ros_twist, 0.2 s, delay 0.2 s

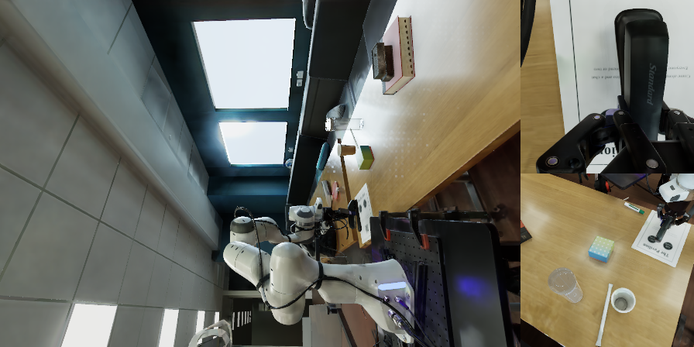R 213 584 69, -2 -2 -100, -30 95 -1, 31. Camera 207 -832 514, 16 99 4, 0 4 -100

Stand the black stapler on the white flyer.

twist: {linear: {x: 0.000, y: 0.000, z: 0.000}, angular: {x: -0.01, y: 0.00, z: 0.00}}
gripper: {position: 0.000}
